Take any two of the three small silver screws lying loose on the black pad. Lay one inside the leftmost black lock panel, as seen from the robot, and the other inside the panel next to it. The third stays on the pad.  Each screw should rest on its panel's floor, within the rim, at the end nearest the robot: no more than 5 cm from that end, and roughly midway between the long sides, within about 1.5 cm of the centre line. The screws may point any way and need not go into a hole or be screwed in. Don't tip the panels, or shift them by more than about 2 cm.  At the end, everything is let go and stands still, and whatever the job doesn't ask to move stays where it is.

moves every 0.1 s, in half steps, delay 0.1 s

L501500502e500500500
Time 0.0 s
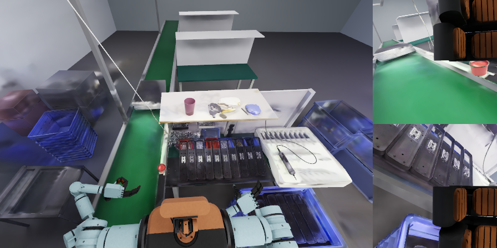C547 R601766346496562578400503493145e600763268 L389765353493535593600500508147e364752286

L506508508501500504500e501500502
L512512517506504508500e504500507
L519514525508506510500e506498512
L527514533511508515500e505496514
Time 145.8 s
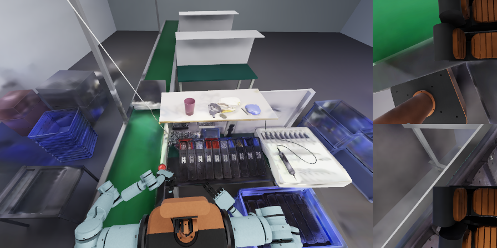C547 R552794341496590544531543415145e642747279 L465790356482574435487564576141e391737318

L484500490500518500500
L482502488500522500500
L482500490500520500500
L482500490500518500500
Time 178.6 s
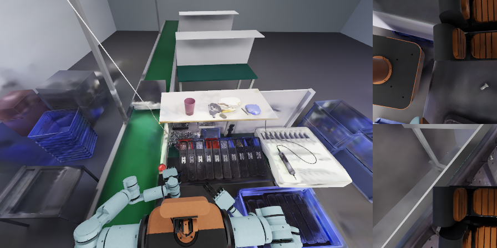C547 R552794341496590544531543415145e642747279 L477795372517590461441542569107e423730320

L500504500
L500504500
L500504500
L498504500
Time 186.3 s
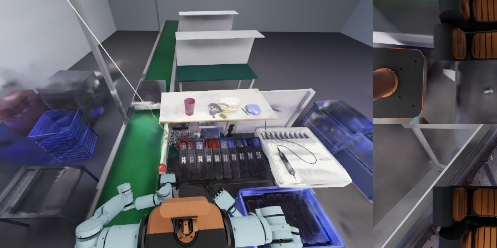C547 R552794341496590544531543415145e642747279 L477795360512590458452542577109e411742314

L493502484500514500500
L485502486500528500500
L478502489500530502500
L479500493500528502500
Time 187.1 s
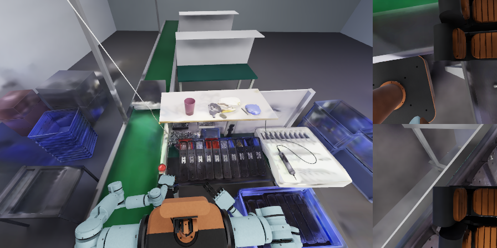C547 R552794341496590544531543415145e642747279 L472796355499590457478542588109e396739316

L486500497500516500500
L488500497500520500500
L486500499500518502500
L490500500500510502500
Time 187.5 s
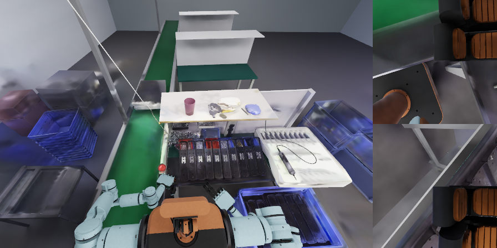C547 R552794341496590544531543415145e642747279 L469795354493590457490542590109e388736317

L492500500500510500500
L492500498500514500500
L490500500502512500500
L492500500500512500500
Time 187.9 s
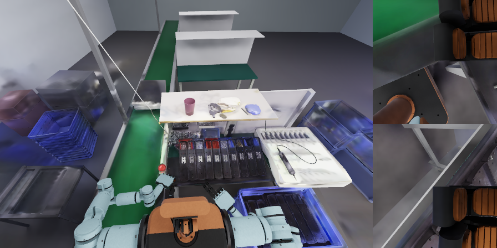C547 R552794341496590544531543415145e642747279 L468795354489590458498542591109e383733318

L494500501500508500500
L494498501500506500500
L494500499500510500500
L494500501502510500500
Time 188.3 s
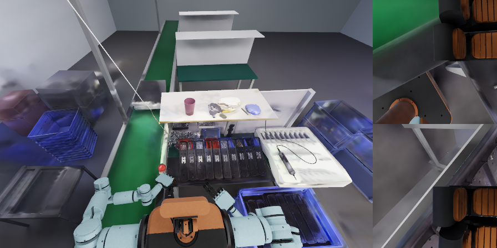C547 R552794341496590544531543415145e642747279 L467795354487590459505542591109e380731319

L492500500500508502500
L494500501500508500500
L493500503500508500500
L494500501500506500500
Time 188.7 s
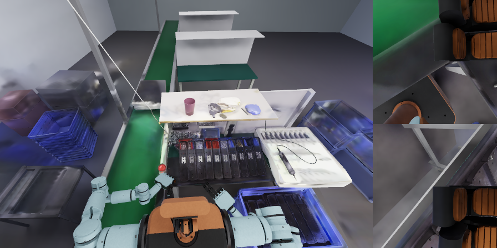C547 R552794341496590544531543415145e642747279 L466795353484590460511542590109e377728319

L500498502
L501498504
L503498505
L501498504
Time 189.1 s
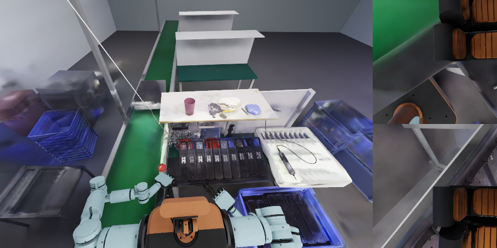C547 R552794341496590544531543415145e642747279 L465795354483590460512542590109e376727319

L501498502
L501498502
hold
hold
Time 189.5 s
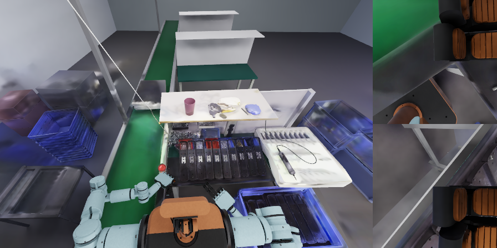C547 R552794341496590544531543415145e642747279 L465795354483590460512542590109e376727319

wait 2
L497502503
L492504506
L490502506
L494500499
L499500494
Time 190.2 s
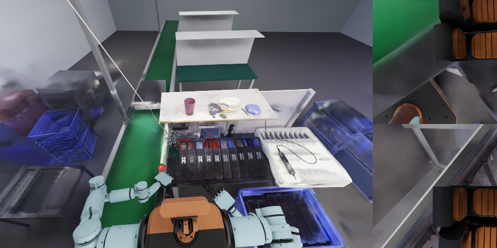C547 R552794341496590544531543415145e642747279 L465795355483590460512542590109e376727319

L500502492
L500502492
L499500494
L501500494
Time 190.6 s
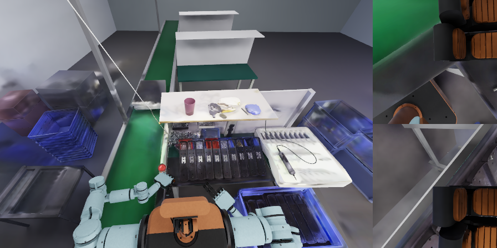C547 R552794341496590544531543415145e642747279 L465795354483590461512541590109e375727319

L501500494
L501500494
L499500496
L499500496
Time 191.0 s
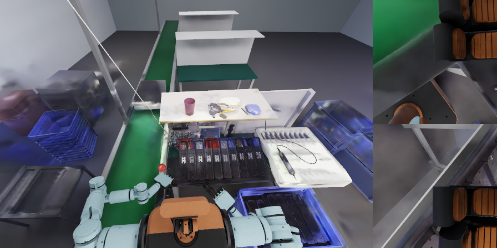C547 R552794341496590544531543415145e642747279 L465795353483590461512541590109e375728319

hold
L501500496
L501500496
L501500494
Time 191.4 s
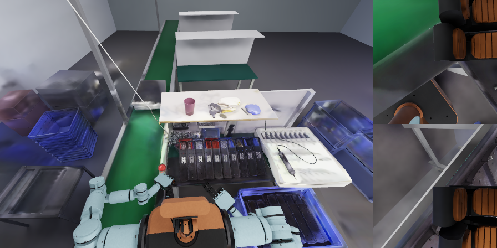C547 R552794341496590544531543415145e642747279 L465795352483590461512541590109e375728319

L499500494
L499500496
L501500496
L501500496
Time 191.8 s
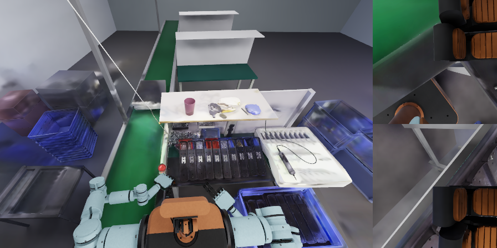C547 R552794341496590544531543415145e642747279 L465795351483590461512541590109e375728318

hold
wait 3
L500500498
L499500496
L499500494
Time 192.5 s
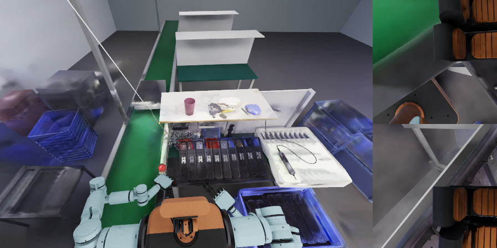C547 R552794341496590544531543415145e642747279 L465795351483590461512541590109e375728318

L501500494
L501500496
L499500496
L499500496
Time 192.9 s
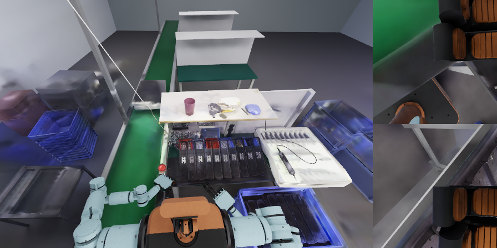C547 R552794341496590544531543415145e642747279 L465795349483590461512541590109e375729318

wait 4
L501498502
L505496505
L504494507
L503492507
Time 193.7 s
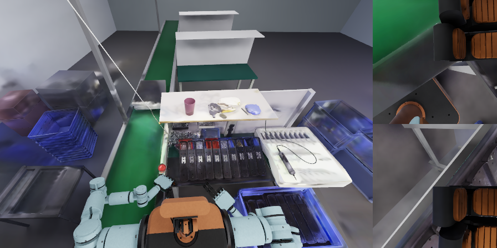C547 R552794341496590544531543415145e642747279 L465795349483590460512542590109e375728318

L501482504
L501474502
L501476502
L500488502
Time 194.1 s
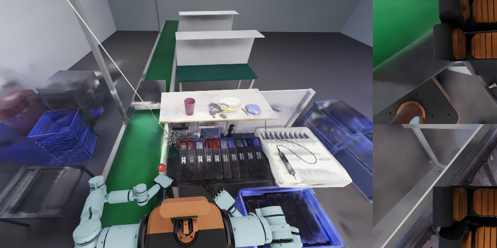C547 R552794341496590544531543415145e642747279 L465791350483590460512542590109e375727319

hold
hold
hold
L503488505506502501460
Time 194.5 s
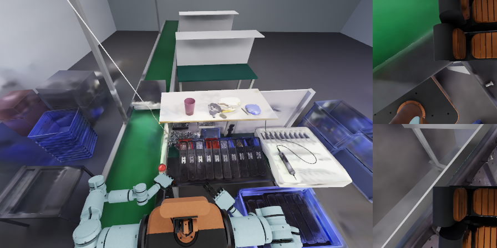C547 R552794341496590544531543415145e642747279 L465790350483590460512542590109e376726320

L504478509512502503460
L506476510514500501460
L506474510514502501460
L503484505508502502489
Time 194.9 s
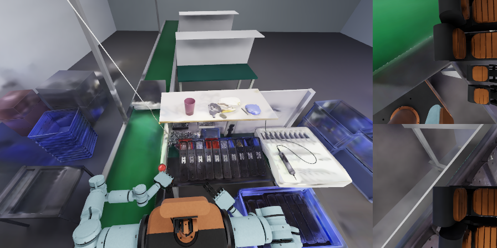C547 R552794341496590544531543415145e642747279 L465786352481593468512534593029e376726320

L504488511514500501500e506520491
L509484516524502504500e509528488
L508488510518502502500
L507492512520502503500
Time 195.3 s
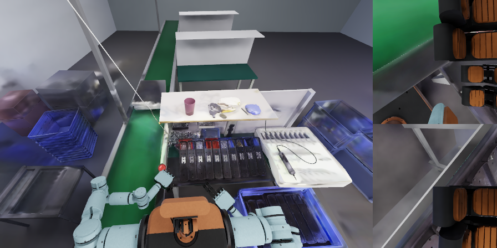C547 R552794341496590544531543415145e642747279 L467782356479596482512520597022e378730319

L508496518528502504500
L510504519528502504500
L510512519528502504500
L510518517526504504500
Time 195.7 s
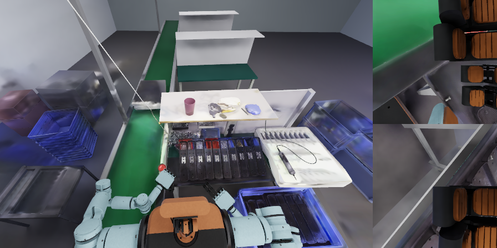C547 R552794341496590544531543415145e642747279 L468781361476597505513498599022e381735316

L507522512522504503500
L506520512520502503500
L506524510516500504500
L504524509516500504500
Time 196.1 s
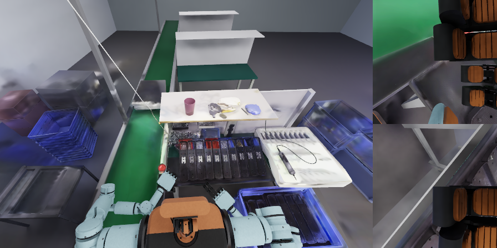C547 R552794341496590544531543415145e642747279 L470786364474594520515484597022e384741311

L506524510516502504500
L504524509514502503500
L503514505508500502500
L501512502504500501500
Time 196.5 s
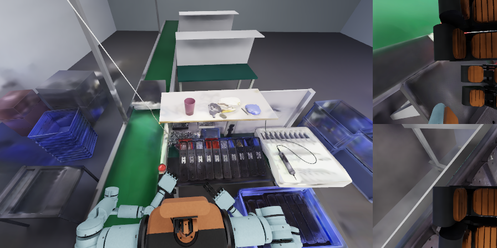C547 R552794341496590544531543415145e642747279 L471790366472592529516475595022e387745308

L501516504506502499500
L501518504506500501500
L501516504505500503500
L503512503504500501500
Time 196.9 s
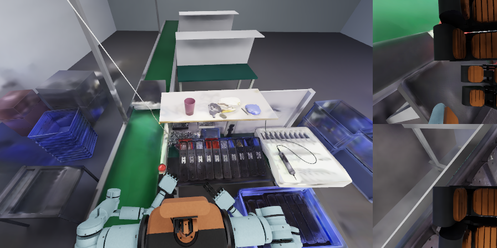C547 R552794341496590544531543415145e642747279 L471793367472590533517471594022e388747307

L501512502504500501500
L502512500504502501500
L501510502504500501500
L501508502504500501500
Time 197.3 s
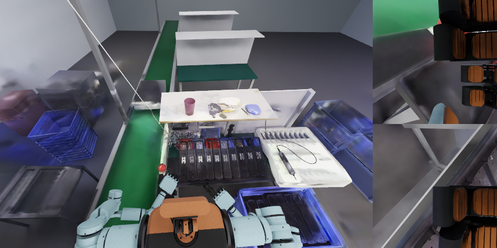C547 R552794341496590544531543415145e642747279 L472796368471589536517468593022e390748306

L502508500
L500508502504500501500
L500506502
L500506500
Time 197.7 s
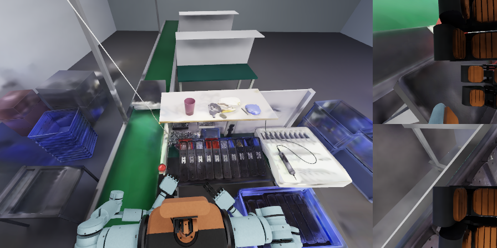C547 R552794341496590544531543415145e642747279 L472797368471588538518466592022e392749305

L502504500
L502504500502500500500
L500504500
L500504500
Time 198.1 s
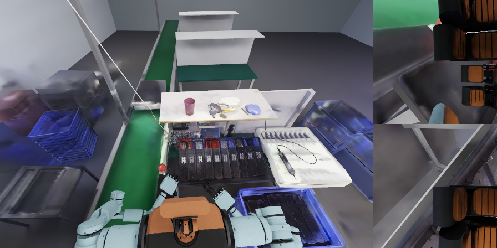C547 R552794341496590544531543415145e642747279 L472798368471587539518465592022e393749304

L500504500
L500504500
L500504500
L500506500
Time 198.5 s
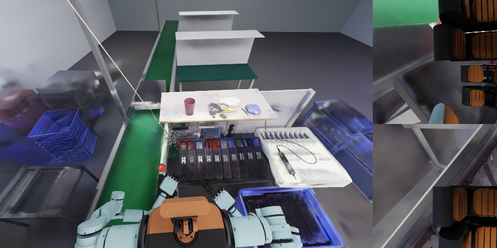C547 R552794341496590544531543415145e642747279 L472799368471587539518465592022e393750304

L500506500
L500504500
L500504500
hold
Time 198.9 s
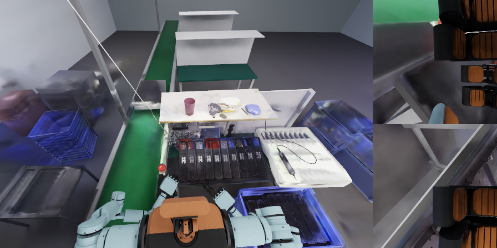C547 R552794341496590544531543415145e642747279 L472800369471587539518465592022e394750304

hold
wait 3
R489504504 L500500498
R476508505
R472508504 L500502498
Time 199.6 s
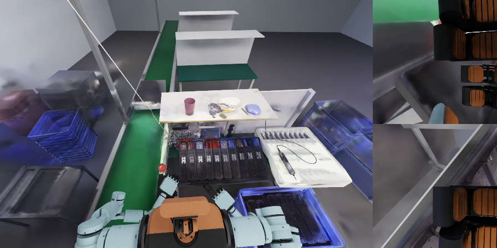C547 R550795341495589545531544415145e640748279 L472800368471588539518465592022e394750304

R475510502
R475510502 L499500498
R481506502
R483504502
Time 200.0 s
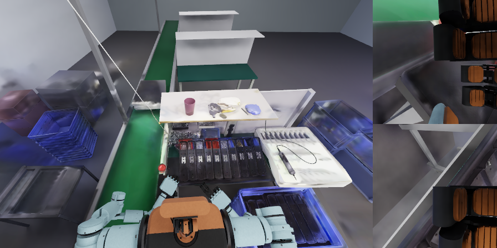C547 R545796342495589545531544416144e636751280 L472800368471587539518465592022e394750303

R476508505 L500502498
R472510504
R474508504 L500500498
R474508504 L499500498
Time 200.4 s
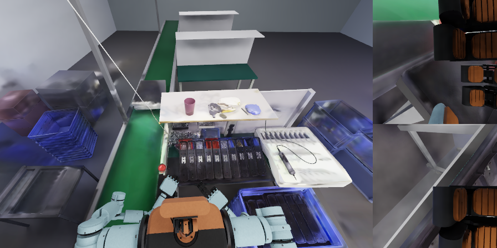C547 R540798343495589545531544415144e632754281 L472800368471587539518465592022e394750303

R483506502
R481506502
R477508503 L500502498
R477506503 L500502498
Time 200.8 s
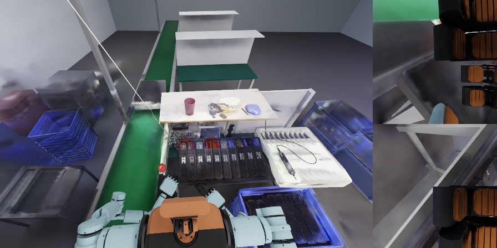C547 R536800343495589545531544415144e628756282 L472800368471588539518465592022e394750303

R479506503 L500500498
R481506504
R481506502 L500500498
R485506501
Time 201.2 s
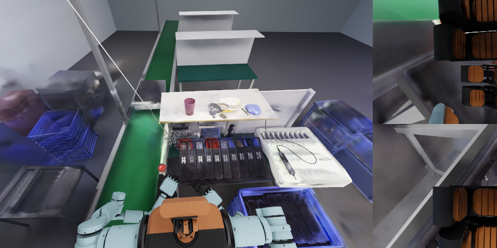C547 R532801344495589544531544415144e625757282 L472801367471588539518465592022e394750303

R487504501 L499502498
R487504501
R489504502
R489504502
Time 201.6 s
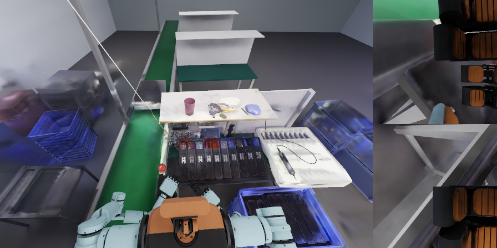C547 R529803344495590544531543415144e621758283 L472801367471588539518465592022e394751303

R489504502
R491502502
R493502503
R494502501
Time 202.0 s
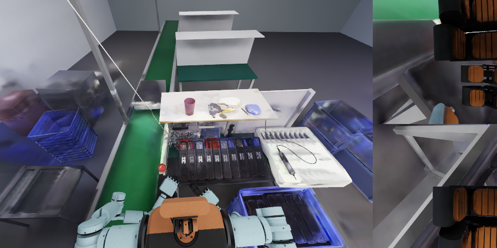C547 R527803344495590544531543415144e620759283 L472801367471588539518465592022e394751303

R494502501 L500500498
R494502501
R494502501
R494502501
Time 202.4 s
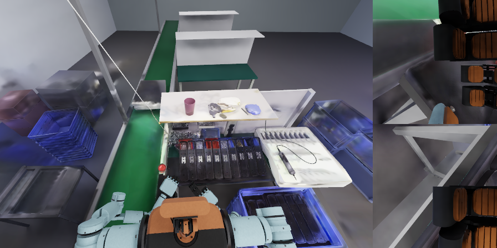C547 R526804345495590544531543415144e618759284 L472801367471588539518465592022e394751303

R496502501
R496502501
R496500501
R496500501
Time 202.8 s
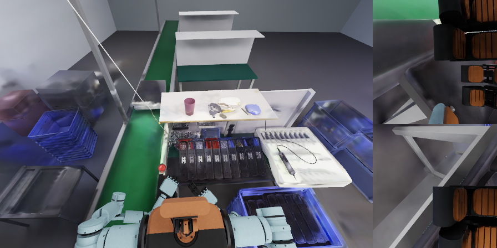C547 R525804345495590544531543415144e617760284 L472801367471588539518465592022e394751303

R496502501
R496502499
R496502499 L500502500
R496502501 L500500500
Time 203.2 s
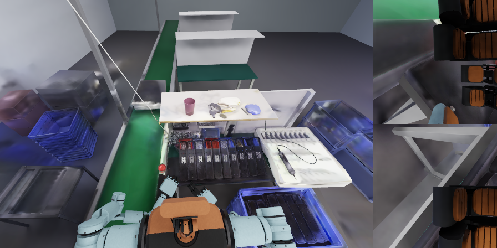C547 R524804345495590544531543415144e616760284 L472801367471588539518465592022e394751303

R496502501 L500500498
hold
hold
hold
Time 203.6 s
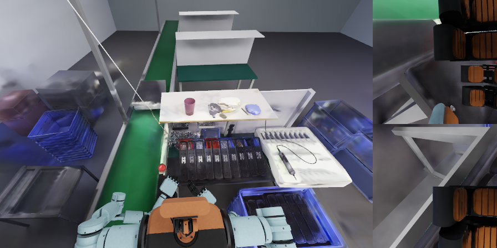C547 R523805345495590544531543415144e616760284 L472801367471588539518465592022e394751303

hold
L500502500
L502504500
L502504499
L502504499
L502504500
L502504500
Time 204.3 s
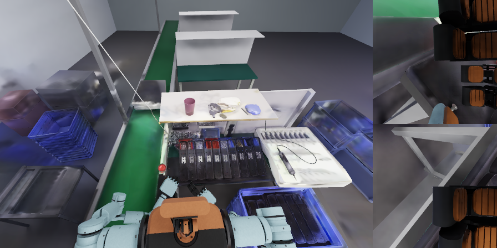C547 R523805345495590544531543415144e616760284 L472802367471587539518465592022e394751302

L502504500
L502504500
L500504500
L500504500
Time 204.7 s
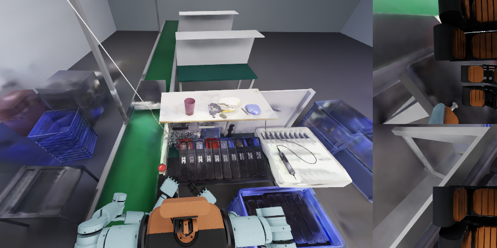C547 R523805345495590544531543415144e616760284 L472803367471587539518465592022e395751302

L500506500
hold
hold
hold
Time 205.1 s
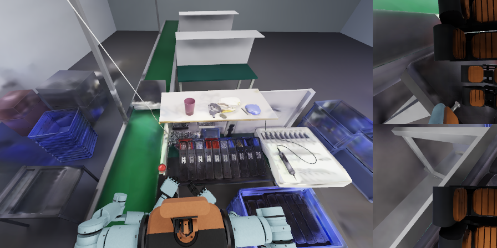C547 R523805345495590544531543415144e616760284 L472803367471587539518465592022e396752302

hold
L500502500500500500495
L500504500500500500495
L500504500
L500504500
hold
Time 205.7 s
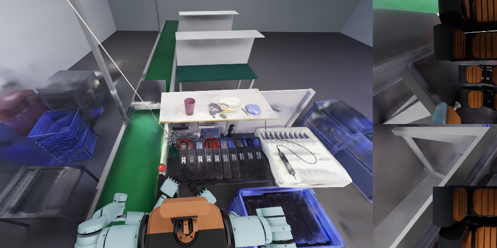C547 R523805345495590544531543415144e616760284 L473804367471587539518465592016e396752302

hold
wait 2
L500502500500500500495
L500502500500500500495
hold
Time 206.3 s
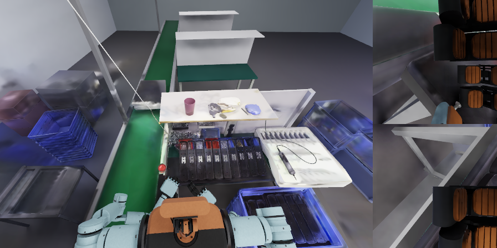C547 R523805345495590544531543415144e616760284 L473804367471587539518465592012e396752302

hold
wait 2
L500502500
L500504500
hold
